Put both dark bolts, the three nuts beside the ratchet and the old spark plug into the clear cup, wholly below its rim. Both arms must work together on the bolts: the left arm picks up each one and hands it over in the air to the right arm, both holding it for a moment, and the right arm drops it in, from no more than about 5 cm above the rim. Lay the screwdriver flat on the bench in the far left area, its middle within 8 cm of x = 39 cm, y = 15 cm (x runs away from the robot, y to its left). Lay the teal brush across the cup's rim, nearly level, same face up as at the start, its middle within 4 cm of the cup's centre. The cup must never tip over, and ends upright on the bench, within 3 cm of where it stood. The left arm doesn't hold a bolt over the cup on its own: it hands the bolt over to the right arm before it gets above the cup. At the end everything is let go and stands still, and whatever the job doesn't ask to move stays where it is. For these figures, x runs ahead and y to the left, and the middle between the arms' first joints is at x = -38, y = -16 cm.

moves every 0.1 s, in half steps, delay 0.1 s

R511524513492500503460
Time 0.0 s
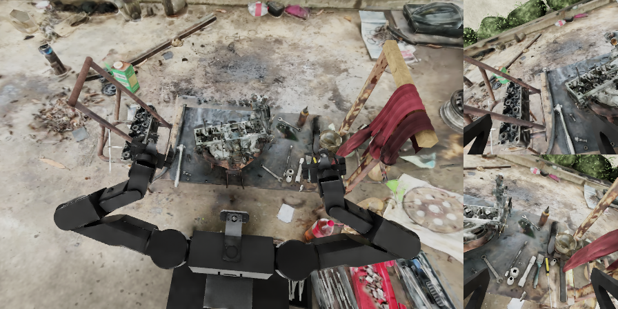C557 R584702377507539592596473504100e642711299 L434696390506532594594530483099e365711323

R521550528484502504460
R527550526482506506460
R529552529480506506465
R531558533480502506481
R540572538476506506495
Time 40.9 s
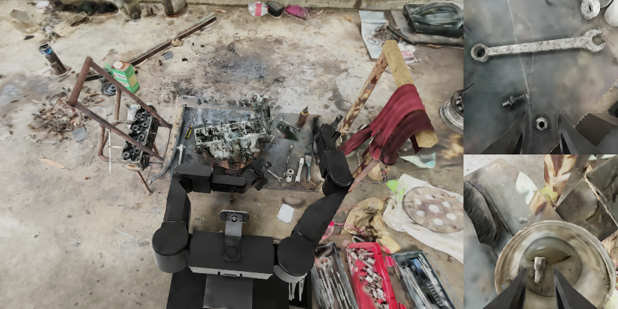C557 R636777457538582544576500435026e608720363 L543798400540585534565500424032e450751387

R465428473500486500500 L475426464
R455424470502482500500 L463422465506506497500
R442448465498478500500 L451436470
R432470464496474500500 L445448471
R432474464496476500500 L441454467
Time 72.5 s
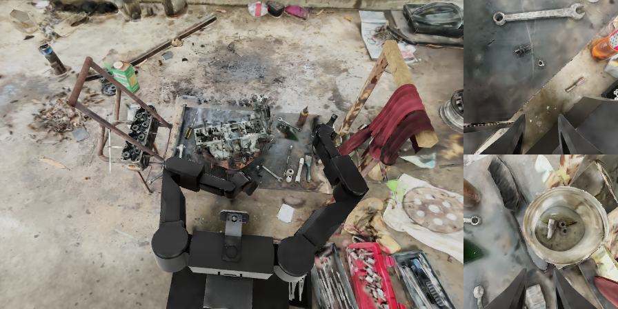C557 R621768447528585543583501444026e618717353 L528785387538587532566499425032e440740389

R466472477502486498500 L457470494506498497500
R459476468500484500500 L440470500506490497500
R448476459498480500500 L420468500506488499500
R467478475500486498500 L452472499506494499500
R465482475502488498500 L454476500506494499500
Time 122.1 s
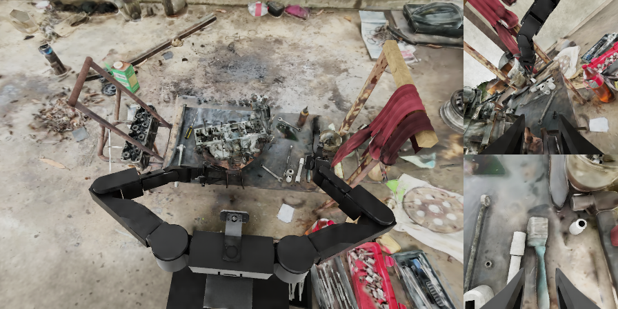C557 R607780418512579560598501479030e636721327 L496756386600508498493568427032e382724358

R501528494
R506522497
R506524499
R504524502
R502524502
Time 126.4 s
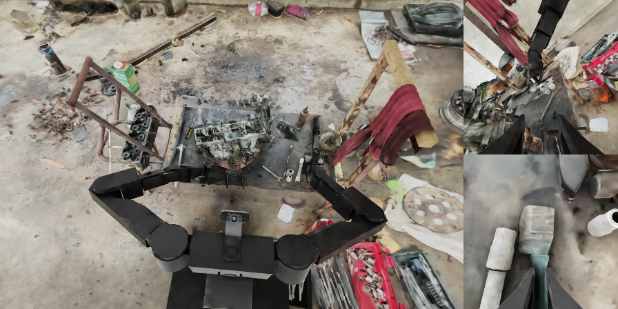C557 R608798421511579560598500482012e634730331 L496756386600508498493568427032e382724358

R500500500500500500489
hold
hold
hold
hold
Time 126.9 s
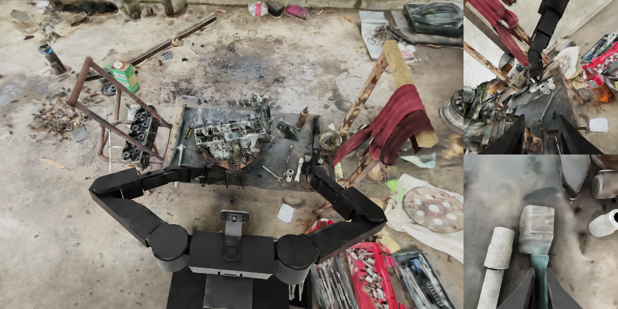C557 R607798422511579560598500483012e634730331 L496756386600508498493568427032e382724358

R502470500
R504438500
R503402510502502500490
R502372524508504499490
R499372550510510499490
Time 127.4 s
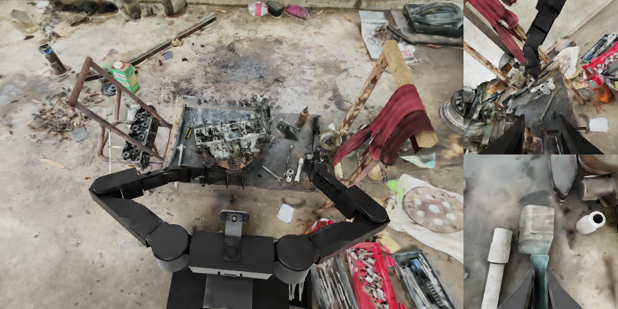C557 R609790421512582556598500479012e634726331 L496756386600508498493568427032e382724358

R496386565508518499490
R504404588508524499490
R516412601510528499490
R546434586508532499490
R563450570506528499490
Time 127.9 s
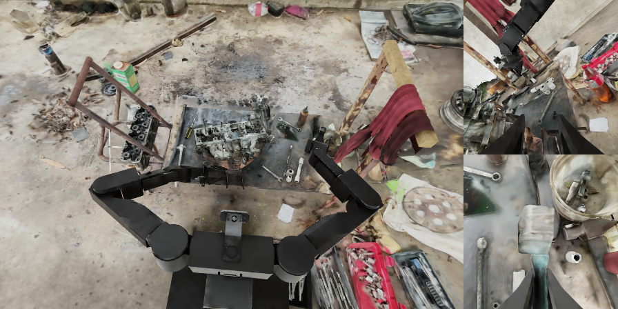C557 R611772435523581554592499461012e627719342 L496756386600508498493568427032e382724358

R566462556506526499490
R567464554506526497490
R561468554506524497490
R557468549506520499490
R554480541504518500490
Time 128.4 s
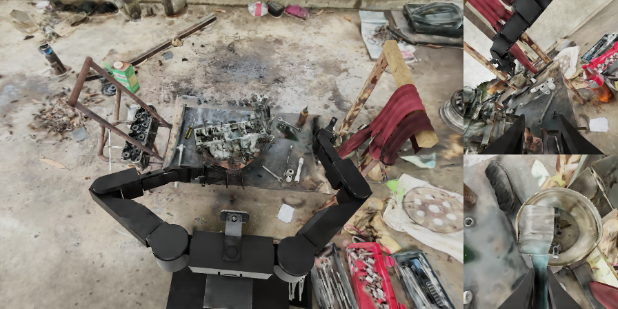C557 R625770446534581548583499444012e620718351 L496756386600508498493568427032e382724358

R554484535506518499490
R543488532506514499490
R522488520504508500490
R513496513
R507502513
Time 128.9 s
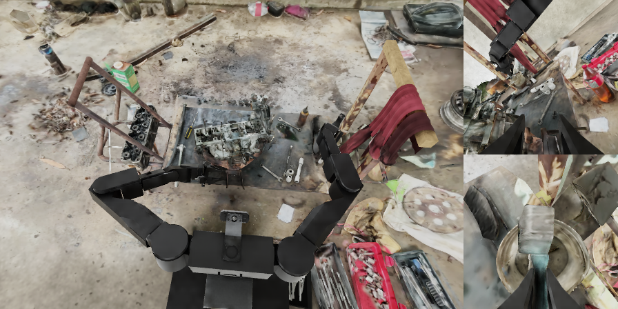C557 R636770453540580545576499435012e614719357 L496756386600508498493568427032e382724358

R507510513
R505514510
R503510508
R503506508
R501506510
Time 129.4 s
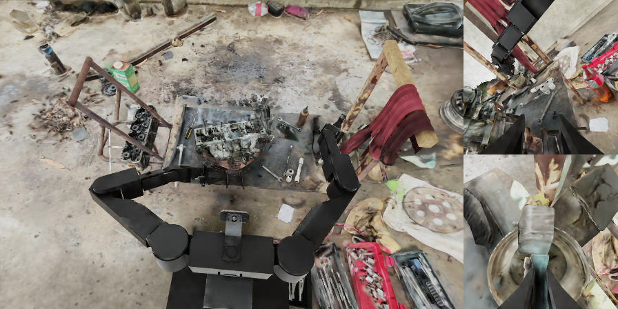C557 R638773454541579545576498435012e613720358 L496756386600508498493568427032e382724358

R499510508
R497508508
R495502507
R493498507
R493498507
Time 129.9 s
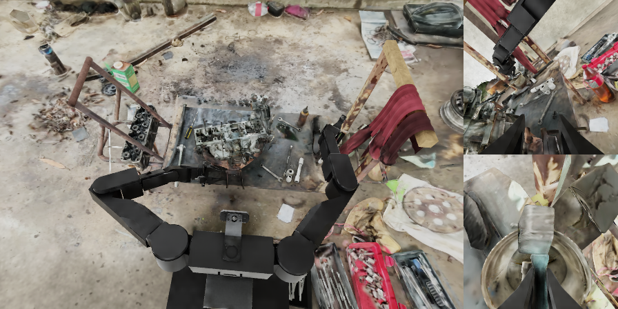C557 R640774454541579545576498435012e612721359 L496756386600508498493568427032e382724358

R492498505
R492498505
R492498505
R494498505
R496498502
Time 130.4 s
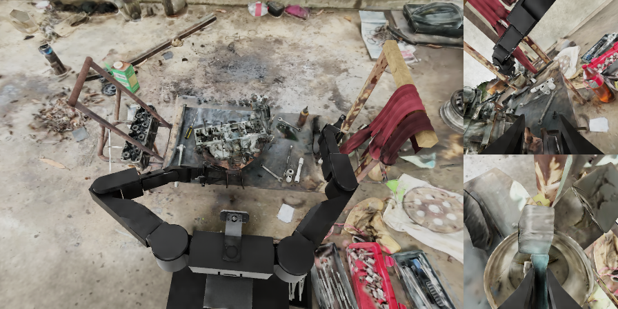C557 R639774455540579546576499435012e612721359 L496756386600508498493568427032e382724358

hold
hold
hold
R502498500500502500531
R502498500500502500531
R502498500500500500525
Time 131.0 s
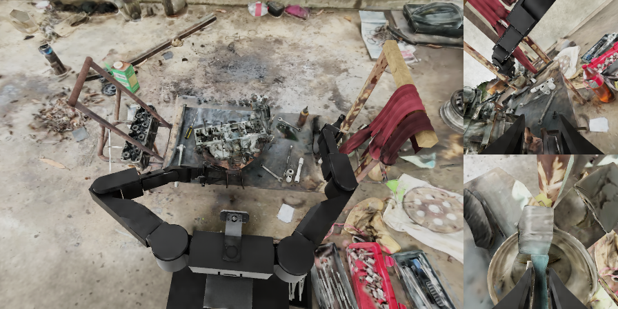C557 R638774455540579546576499435027e612721360 L496756386600508498493568427032e382724358

R500498500500500500505
hold
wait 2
R490470497
R481442492
R457416492500488500500
